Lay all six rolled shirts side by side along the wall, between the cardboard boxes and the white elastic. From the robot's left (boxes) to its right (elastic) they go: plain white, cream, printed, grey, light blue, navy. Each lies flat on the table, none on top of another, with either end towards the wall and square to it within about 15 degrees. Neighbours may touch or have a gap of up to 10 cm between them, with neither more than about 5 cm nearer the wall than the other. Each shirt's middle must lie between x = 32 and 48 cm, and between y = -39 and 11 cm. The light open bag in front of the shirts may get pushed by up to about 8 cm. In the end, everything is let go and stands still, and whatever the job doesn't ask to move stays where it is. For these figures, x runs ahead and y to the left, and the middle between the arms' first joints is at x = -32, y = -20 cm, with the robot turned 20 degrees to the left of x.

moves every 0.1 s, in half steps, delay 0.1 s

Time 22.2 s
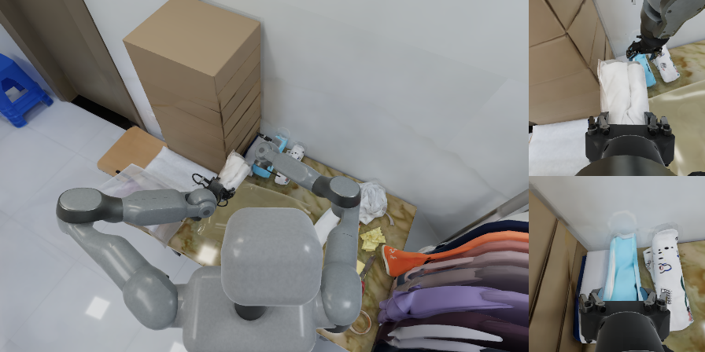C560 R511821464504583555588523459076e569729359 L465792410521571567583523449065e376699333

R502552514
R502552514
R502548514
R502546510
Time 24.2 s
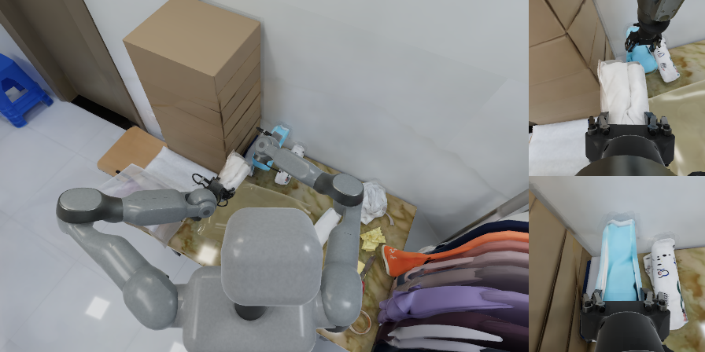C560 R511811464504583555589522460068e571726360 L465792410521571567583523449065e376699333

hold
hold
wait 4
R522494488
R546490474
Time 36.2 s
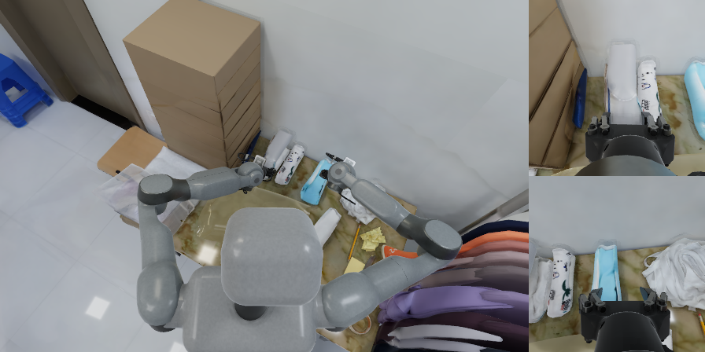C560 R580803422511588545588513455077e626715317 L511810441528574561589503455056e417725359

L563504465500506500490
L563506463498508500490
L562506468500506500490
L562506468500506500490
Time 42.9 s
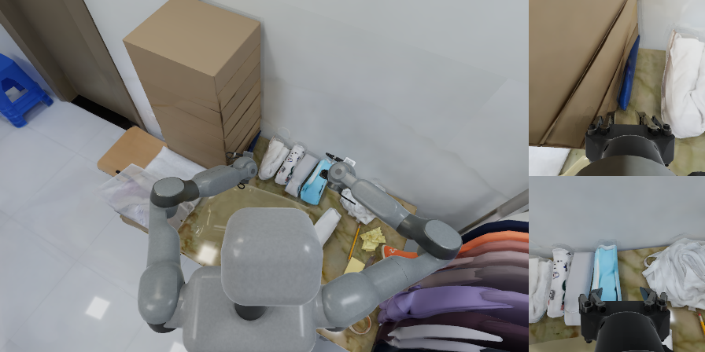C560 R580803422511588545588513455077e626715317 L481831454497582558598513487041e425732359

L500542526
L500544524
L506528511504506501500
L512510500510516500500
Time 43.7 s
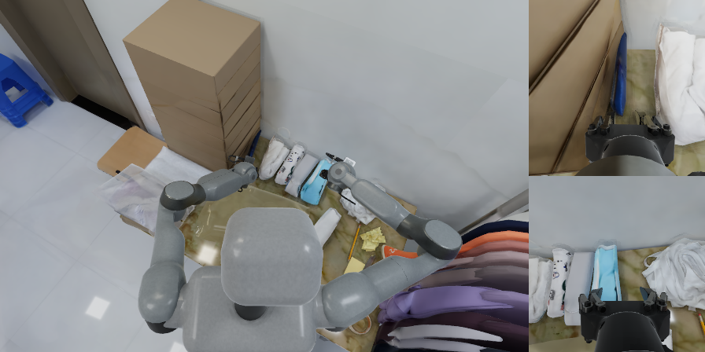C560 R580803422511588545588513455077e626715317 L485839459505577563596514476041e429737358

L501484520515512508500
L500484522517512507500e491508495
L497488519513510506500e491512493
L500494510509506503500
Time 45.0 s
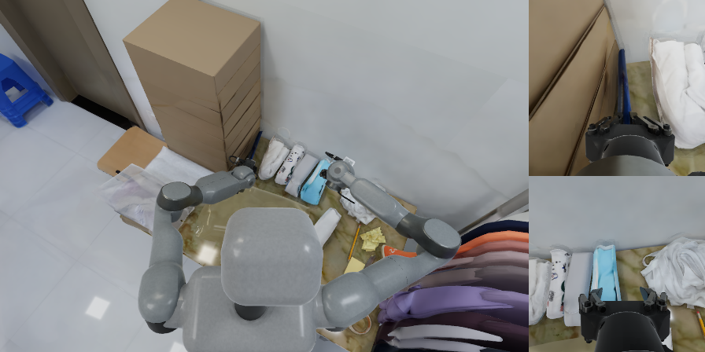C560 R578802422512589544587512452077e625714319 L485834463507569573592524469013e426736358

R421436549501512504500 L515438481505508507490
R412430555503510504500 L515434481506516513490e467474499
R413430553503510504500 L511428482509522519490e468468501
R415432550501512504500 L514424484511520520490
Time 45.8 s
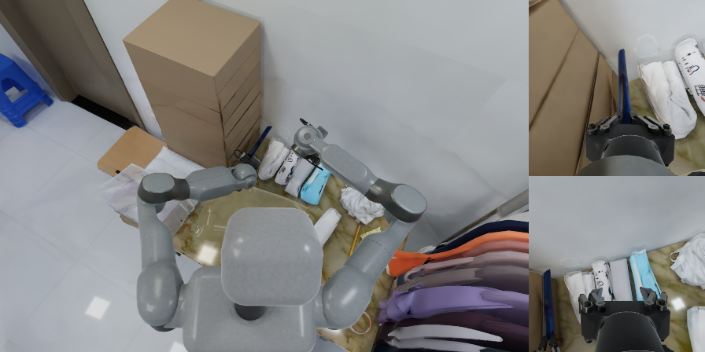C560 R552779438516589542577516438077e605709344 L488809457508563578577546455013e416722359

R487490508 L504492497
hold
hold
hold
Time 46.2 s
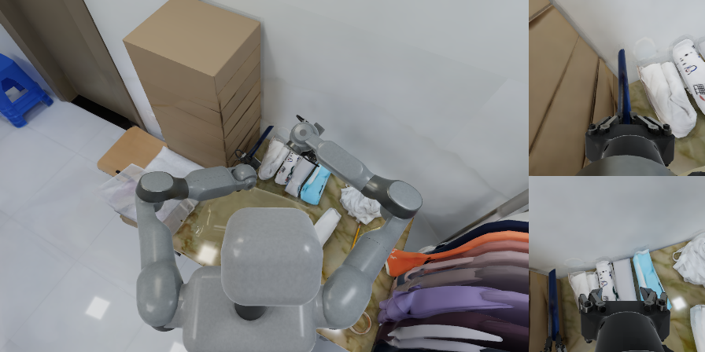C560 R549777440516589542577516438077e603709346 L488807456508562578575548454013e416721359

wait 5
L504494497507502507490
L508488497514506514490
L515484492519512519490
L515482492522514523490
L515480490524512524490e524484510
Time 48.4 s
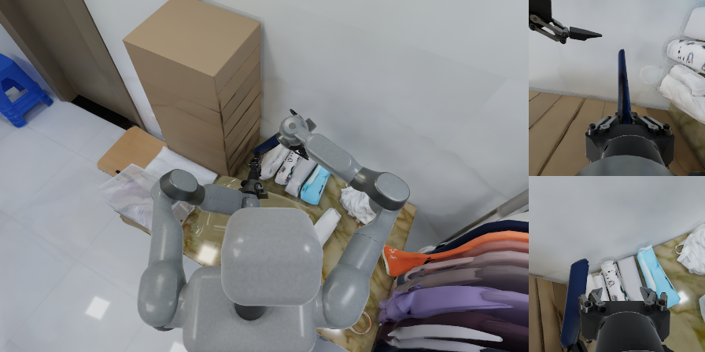C560 R541776444519590540568517429077e593707352 L499788452517507598514599490013e431719363

R432492533500518502500 L511482494524512522490
R455494522500510500500 L504490497514506514490e498512498
R460494519502508500500 L504492497512504512490e493514497
R466496518502512500500 L502490498514504512490
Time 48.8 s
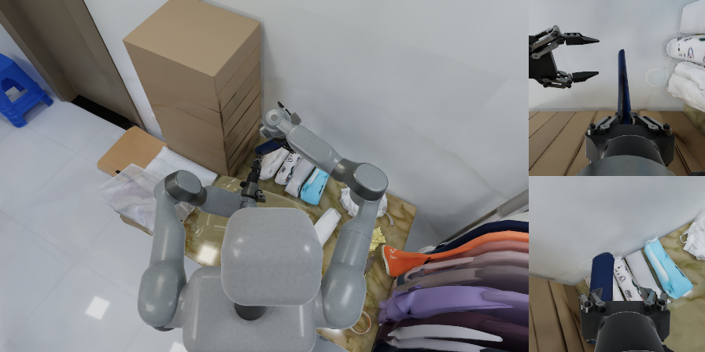C560 R531775449522590538560518422077e579706359 L502785450524496597500600504013e433719363

R462496518500510500500 L502490498514506512490
R470498513500508500500 L504494497510504511490
R478498512500506500500 L502496500505502507490
R481498509500504500500 L502496500505502503490
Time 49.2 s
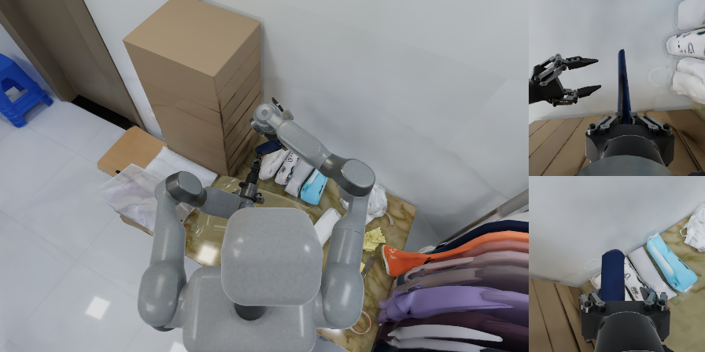C560 R525774452524590537555519418077e571705361 L503783449528491596493599511013e433720363

R483498509502504500500 L500496500e488510498
R485498508502506500500 L500496500505502503490e487512496
R487498508 L498500502
R487498508500504500500 L498498502503500504490
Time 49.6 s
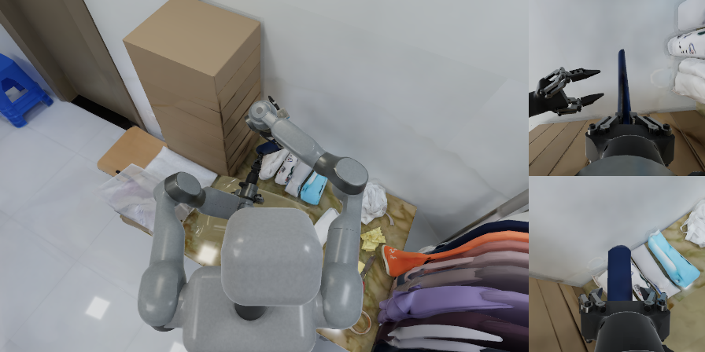C560 R522774454525590537552519417077e566705363 L503782449530489595491599514013e432721362

R489500506
R492500503
hold
hold
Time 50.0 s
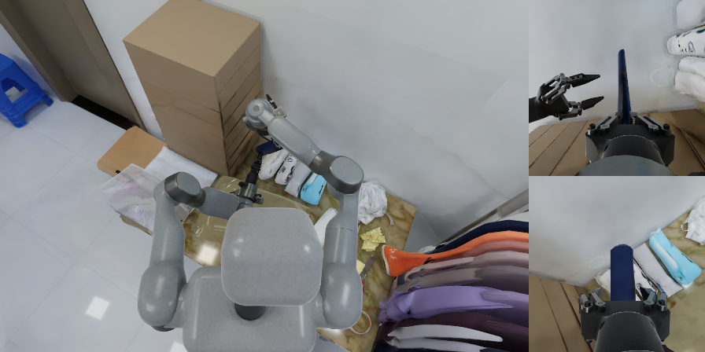C560 R520773455526590536551519416077e563705363 L503782449530489595490598515013e432721362

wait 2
R504522512
R506540521
R506538513
R505534507
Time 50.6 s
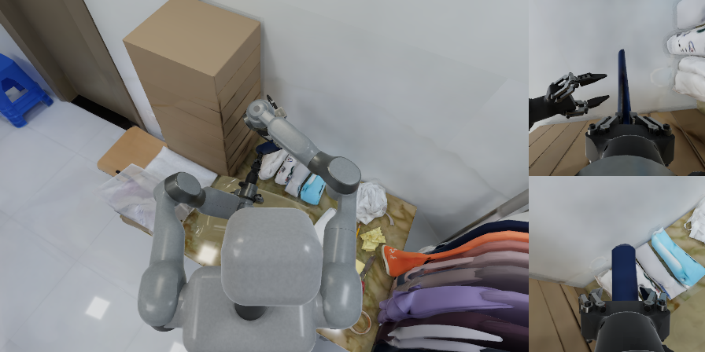C560 R521777457526590536550520416077e562707363 L503782449530489595490598515013e432721362

R505532507
R505534505e498530500
R505524503e498526500
R500522500
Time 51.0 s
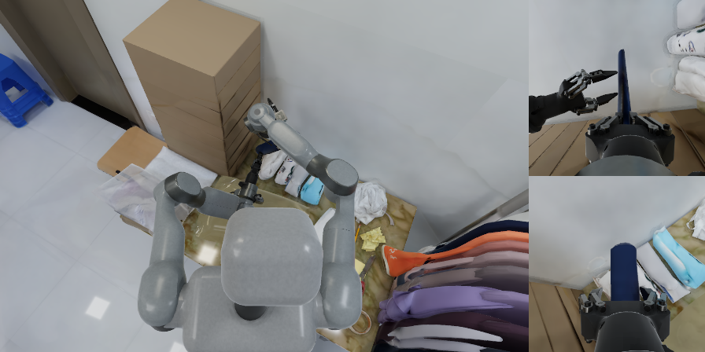C560 R522783459526589537551520416077e561711363 L503782449530489595490598515013e432721362

R500518502
R503518504
R503518504
R503518504
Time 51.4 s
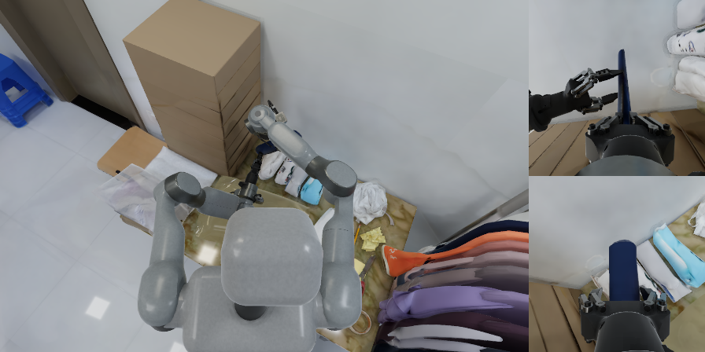C560 R522786459526590536550519416077e561713363 L503782449530489595490598515013e432721362

R502518502
R502512502
R502506502500502500460
R500502502500502500460
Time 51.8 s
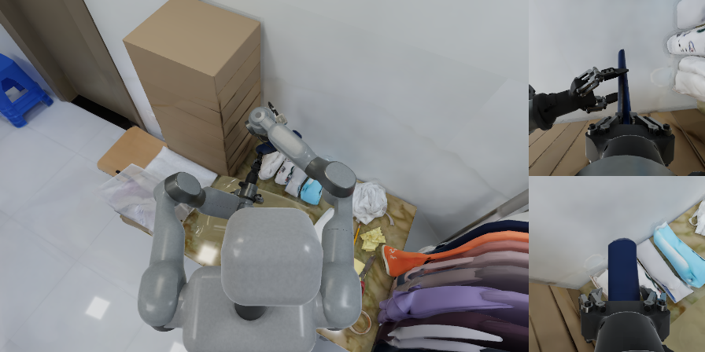C560 R523788460526590536550519416072e561714363 L503782449530489595490598515013e432721362

R500502500500500500460
R500502498500500500460
R500502498500500500460
R498502498500498500460
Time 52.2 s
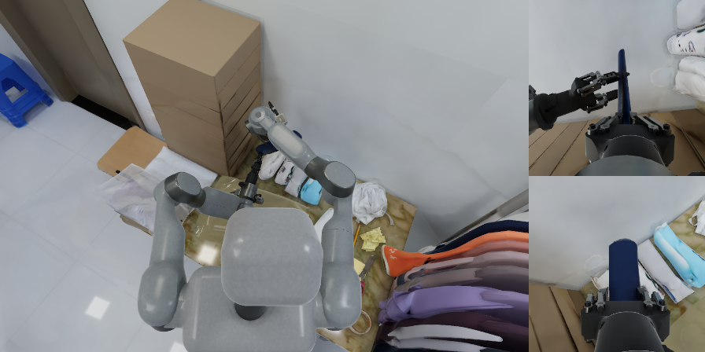C560 R523788460526590536550520416053e560714363 L503782449530489595490598515013e432721362

hold
hold
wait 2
L500498500500500500525
L500498500500500500525
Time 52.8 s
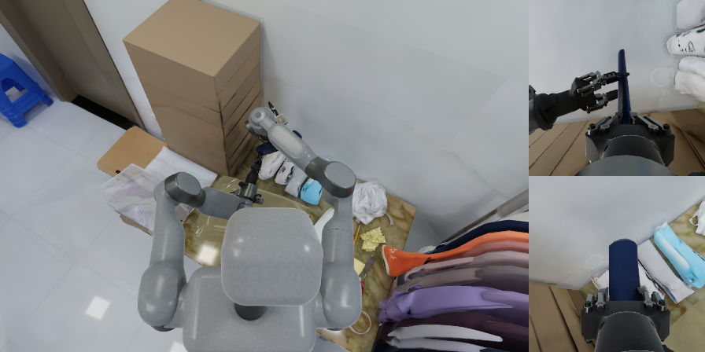C560 R523788460526589536550520416053e561714363 L503782449530489595490598515014e432721362

L500498500500500500520
R502498502 L500502500500500500506
R502498502
hold
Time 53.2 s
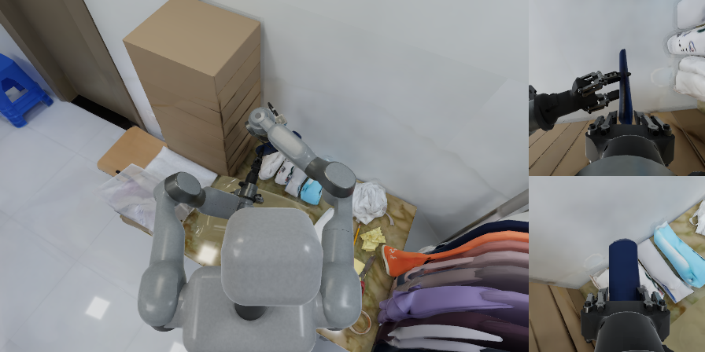C560 R522789459526590536551519416053e561715363 L503782449530488595490598515035e431721362

hold
L495502483491506495500
L491504467482512491500
L486504454474516488500
L487506447470518489500
R523506490500496498490 L495506442469518487500
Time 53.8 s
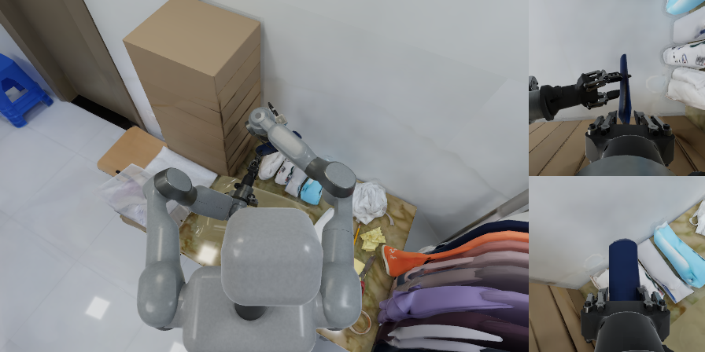C560 R523789460526590536551519416053e562715363 L501783443537499593498600502036e424714362

R547514480498490498490 L501506443469516487500e449454486
R569522475497486496490 L518506438471506484500
R576526471497486496490 L531502438471496484500
R572528468495486497490 L550504435471494482506
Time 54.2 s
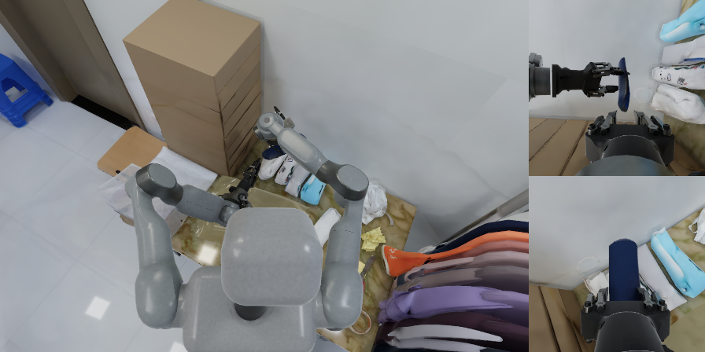C560 R530791456524590537557518420053e572715361 L502784433543514589507598481036e416706360

R572526470495486497490 L551504439473494484506
R572526470497486496490 L551506441473494484507
R572526468497486496490 L553508441473494484505
R572526468495484497490 L553506441473494484506e526504508
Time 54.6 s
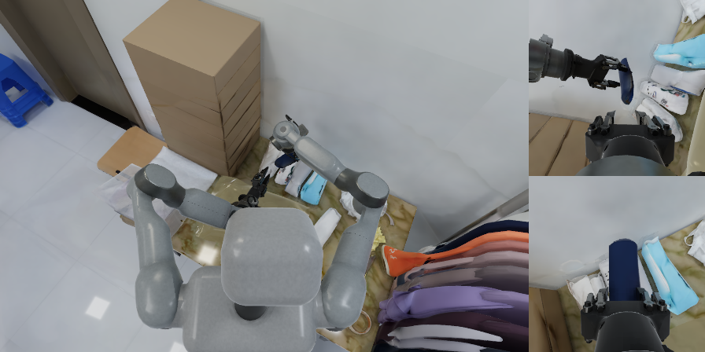C560 R543796450522590538566515426053e587717355 L510786422540526588519591464043e416708360

R572524470495486497490 L553504441473494484500e530500509
R572524470497486496490 L553500441475494484505
R572526470497486496490 L554500443475494484500
R572526468495486497490 L553506441473494484505
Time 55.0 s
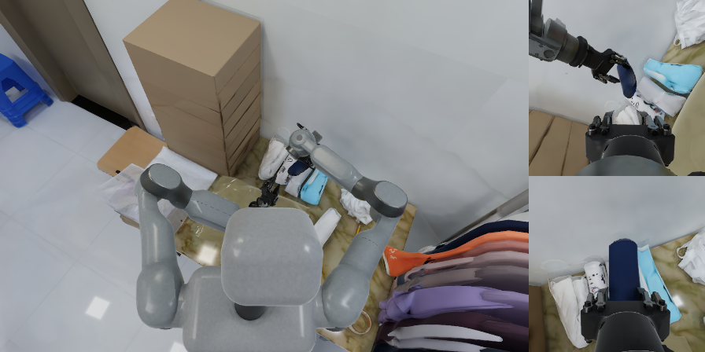C560 R555800445519590538574512434053e599717348 L520788411539538584531580449048e421710362

R572524468495486495490 L552502443475492484500e532508507
R572524468497486496490 L551502441475492484505e535506506
R572526468497486496490 L553502441475494484500
R573526466497488496490 L552502445473494482506
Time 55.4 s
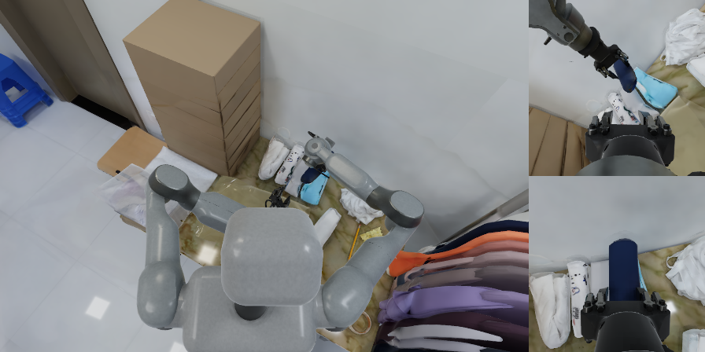C560 R568804440517591539582509443053e609717339 L529789399539549578543565438053e426713363

R571526466495486497490 L552504443473494484500
R570532468495486497490 L552502443475494484505
R568536471497486494490 L552504443475492484500
R556550471497490496490 L550504443473492484505e531520501
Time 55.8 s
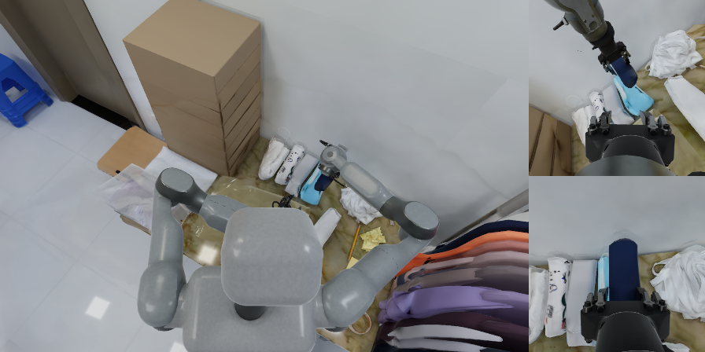C560 R580809434515591539588506452053e617717331 L539791388541559570553548430059e431719363

R546558474496494499490 L550504445473492484500e530518499
R533570480 L548502448475492484506
R526574488 L548506446473492484500
R516578487 L546512444473492482506
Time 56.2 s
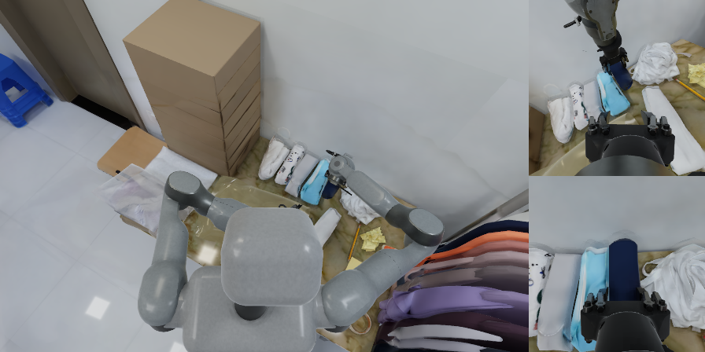C560 R588820431514591538590505456053e620719326 L549792377544567560561527426065e437724362

R510580488 L542518447473492482500
R505570493 L530532447478490487506
R503560493 L525538451486488490500
R501550496 L516550451490486491507e522580472
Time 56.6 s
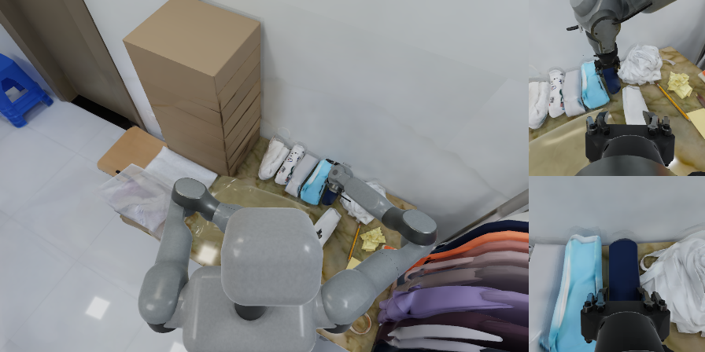C560 R590834429514592538589505455053e618724327 L556797366547571553568508427071e440733360

R499546496 L507558454495488493505e515586465
R500532498 L501542467495492497500
R500514498 L500534476496494499505
L501532480497492496500
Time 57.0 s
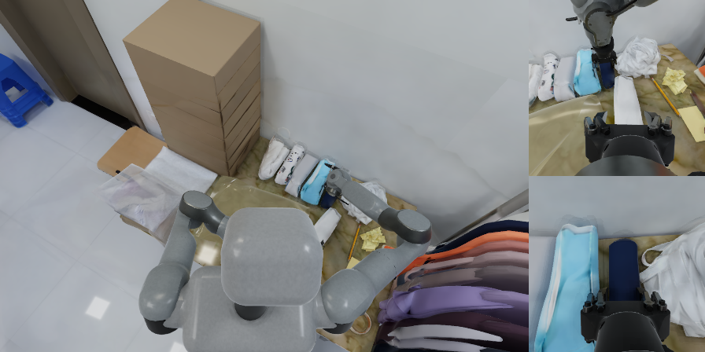C560 R590841429514592537589504455053e617726329 L557806359546570554574503433077e444746355

L498538476497494496500e499552472
L499530480498496498500e495550470
L497526484496496499500
L500516490498496498500
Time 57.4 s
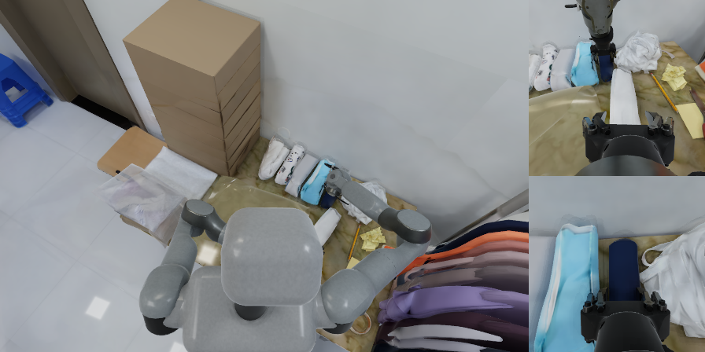C560 R590841429514592537589504455053e617726329 L557812355546570554576500436080e444754351

L501514492500496498500
L499516492e496536474
L500516490498498498500e493542471
L498518490496496499500
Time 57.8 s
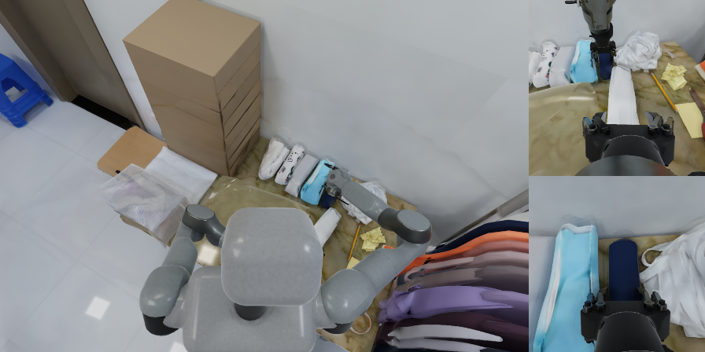C560 R590841429514592537589504455053e617726329 L557814353546570555578499437080e444758348

L499512494
L499508496
L500504498e498516488
Le498514488
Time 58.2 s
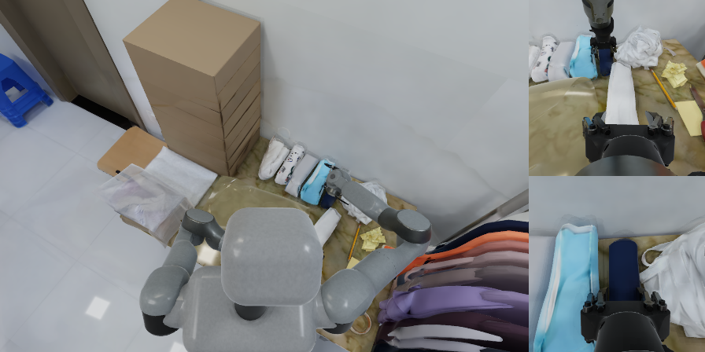C560 R590841429514592537589504455053e617726329 L557816352545570555578498438080e443761346

hold
hold
hold
R500500500500500500514 L504524510500498500500
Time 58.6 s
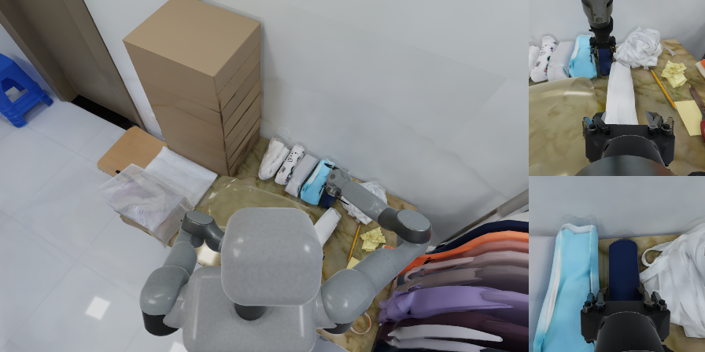C560 R590841429514592537589504455053e617726329 L557816352545570555578498438080e443763344

R500500500500500500512 L507548519
R500500500500500500510 L509560519e495534470
L509556517e496540464
R500472500 L508554515
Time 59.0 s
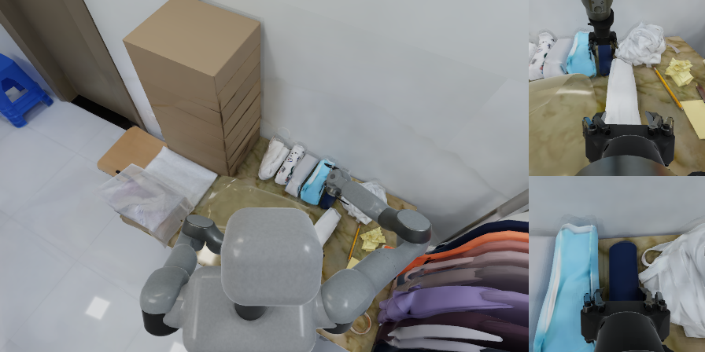C560 R590841429514592537589504455064e617726328 L559824355545570555579498438080e443766342

R500444500 L511550518
R499422504 L511544516e504526473
R501418504 L512542510e503532467
R500444502 L505528505
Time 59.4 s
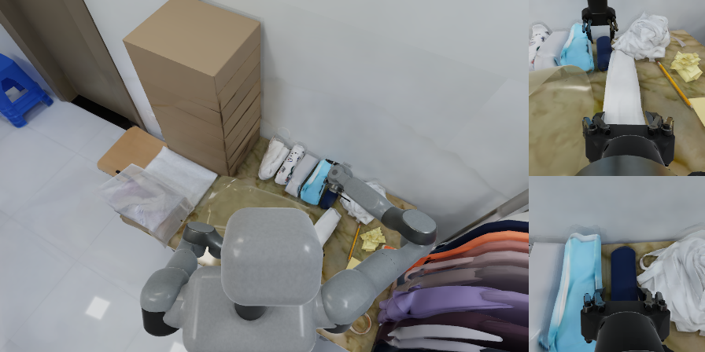C560 R590831429515592537590503456064e619723327 L562833358545570555579498438080e443771337

R501444504504500501500 L501512504500498500460
R500436498504500501500 L504500499500500498460
R500428502507502503500 L504500497500500500460
R500426502505502503500 L502500498500500500460e496518478
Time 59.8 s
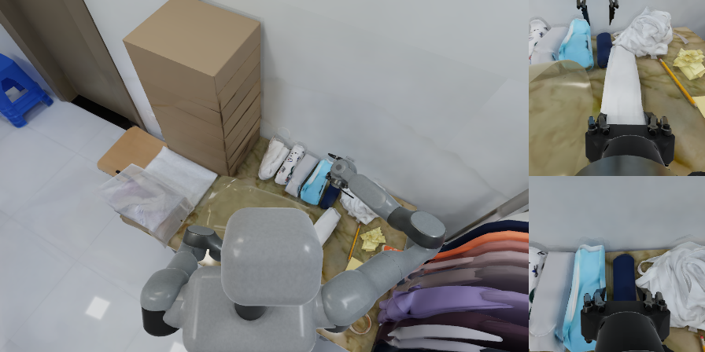C560 R590819429514591539589505456064e622719324 L562836359545570556579498439065e443773335

R502424500504502501500 L502500498500500500460e494522475
R501422504506502501500 L502500498498500498460
R498422502507502503500
R500422500505500503500
